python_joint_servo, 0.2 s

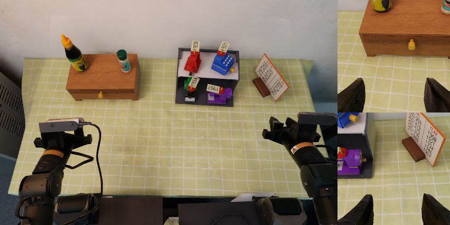R joints -1 38 -32 -7 34 9, 234 -297 246, 79 -3 -61, -5 -100 -2, 41. L joints 4 32 -28 -2 34 2, 215 317 246, 83 11 -55, 9 -99 -6, 49. Camera -13 19 861, 40 2 -91, 2 -100 -1
right.servo_j([-0.018, 0.659, -0.557, -0.117, 0.599, 0.160])
right.gripper.move(0.041)
left.servo_j([0.069, 0.551, -0.492, -0.033, 0.586, 0.038])
left.gripper.move(0.049)

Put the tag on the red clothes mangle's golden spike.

right.servo_j([-0.034, 0.626, -0.536, -0.089, 0.601, 0.125])
right.gripper.move(0.042)
left.gripper.move(0.050)
